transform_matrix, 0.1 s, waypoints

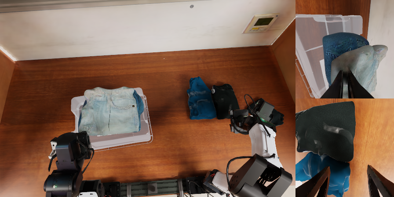R 282 -398 96, 43 3 -90, -90 -2 -43, 55. L 219 262 241, 70 9 -71, 72 -1 70, 9. Camera 59 13 955, 38 -1 -92, -6 -100 -1
right matrix: 0.029 -0.902 0.431 0.282 -0.999 -0.019 0.029 -0.398 -0.018 -0.431 -0.902 0.096; gripper: 0.055
left matrix: -0.058 0.715 0.697 0.219 0.996 -0.005 0.088 0.262 0.067 0.699 -0.712 0.241; gripper: 0.009

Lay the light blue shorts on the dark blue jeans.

right matrix: 0.031 -0.903 0.430 0.282 -0.999 -0.019 0.030 -0.397 -0.019 -0.430 -0.903 0.096
left matrix: -0.061 0.720 0.691 0.219 0.995 -0.013 0.102 0.263 0.082 0.694 -0.716 0.238; gripper: 0.000
